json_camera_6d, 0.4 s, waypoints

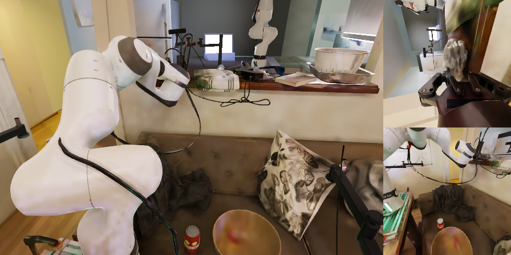R -122 -311 1236, 6 -20 98, -3 98 21, 42. Camera 1072, 0 -90 -44
{"arm": {"position": [-0.122, -0.311, 1.236], "rotation": [0.998, 0.037, -0.054, -0.025, 0.978, 0.205], "gripper": 0.042}}

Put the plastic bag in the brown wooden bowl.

{"arm": {"position": [-0.110, -0.297, 1.217], "rotation": [0.997, 0.039, -0.071, -0.025, 0.981, 0.195], "gripper": 0.002}}
